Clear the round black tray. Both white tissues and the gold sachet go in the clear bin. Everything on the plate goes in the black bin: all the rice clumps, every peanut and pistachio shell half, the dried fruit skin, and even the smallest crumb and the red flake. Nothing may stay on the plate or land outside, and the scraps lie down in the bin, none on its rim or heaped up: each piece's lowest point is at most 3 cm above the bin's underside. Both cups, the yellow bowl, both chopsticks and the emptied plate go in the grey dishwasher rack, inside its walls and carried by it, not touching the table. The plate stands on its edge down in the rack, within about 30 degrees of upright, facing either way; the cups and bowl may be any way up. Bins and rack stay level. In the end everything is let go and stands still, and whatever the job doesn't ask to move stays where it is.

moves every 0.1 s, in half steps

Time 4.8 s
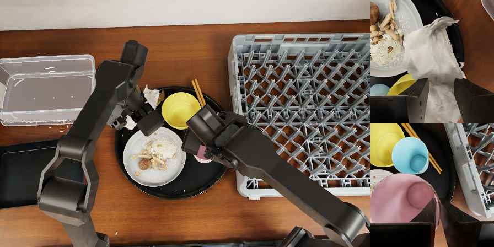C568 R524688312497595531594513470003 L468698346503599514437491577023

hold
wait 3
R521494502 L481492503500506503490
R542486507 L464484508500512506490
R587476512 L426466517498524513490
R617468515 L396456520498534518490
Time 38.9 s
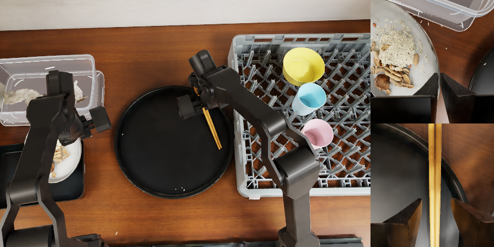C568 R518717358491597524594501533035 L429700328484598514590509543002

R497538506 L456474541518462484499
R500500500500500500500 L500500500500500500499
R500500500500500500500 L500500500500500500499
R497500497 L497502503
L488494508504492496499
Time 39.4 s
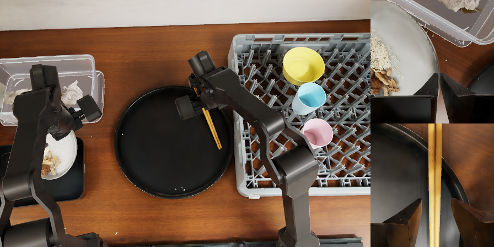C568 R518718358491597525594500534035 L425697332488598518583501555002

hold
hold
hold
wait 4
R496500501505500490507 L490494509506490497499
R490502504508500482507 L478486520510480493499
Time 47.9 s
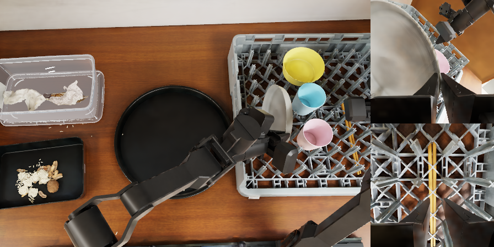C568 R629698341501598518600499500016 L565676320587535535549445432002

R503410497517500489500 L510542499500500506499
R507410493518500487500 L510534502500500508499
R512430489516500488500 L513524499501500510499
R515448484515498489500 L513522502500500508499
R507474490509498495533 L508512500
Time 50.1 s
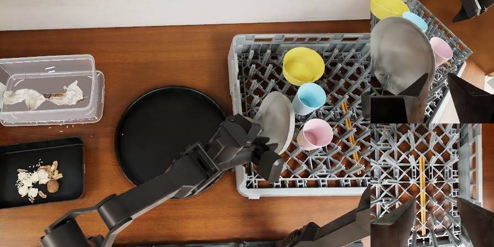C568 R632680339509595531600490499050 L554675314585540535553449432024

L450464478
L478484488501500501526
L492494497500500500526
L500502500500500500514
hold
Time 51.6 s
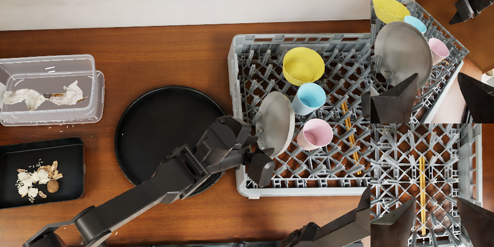C568 R632680339509595531600490499050 L550671312585540535552449432049

hold
hold
hold
hold
hold
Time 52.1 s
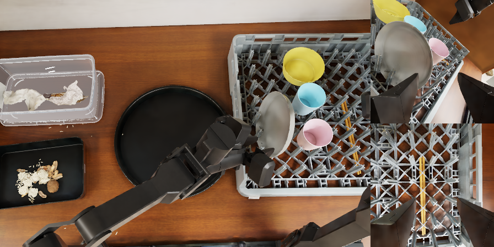C568 R632680339509595531600490499050 L550671312585540535552449432049

done
